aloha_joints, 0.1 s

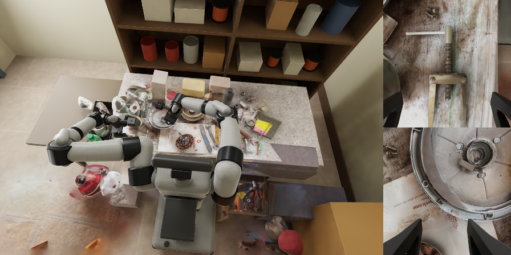R joints -75 -1 -84 -70 72 52 -13, 418 129 108, 1 30 -95, 94 -34 -10, 42. L joints -24 107 -42 -117 19 -12 -53, 323 354 122, 2 -37 -93, -100 -1 -2, 82. Camera -199 -32 1178, 48 2 -88, 7 -100 2
[-0.415, 1.866, -0.727, -2.036, 0.337, -0.201, -0.929, 0.91, -1.304, -0.013, -1.470, -1.225, 1.256, 0.908, -0.230, 0.46]

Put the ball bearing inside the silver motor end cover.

[-0.415, 1.866, -0.727, -2.036, 0.337, -0.201, -0.929, 0.92, -1.426, 0.038, -1.515, -1.293, 1.153, 0.928, -0.466, 0.52]
